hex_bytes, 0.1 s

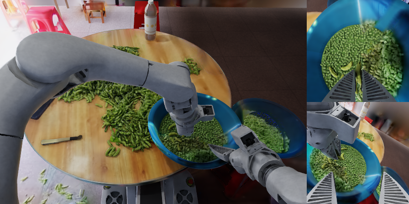R 268 594 335, -5 65 75, 85 -37 37, 119. L 160 706 428, 23 94 26, 11 24 -96, 15. Camera 825, 2 77 63, 100 -3 0

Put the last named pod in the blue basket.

8008008008008008000318327F984D800800800E21
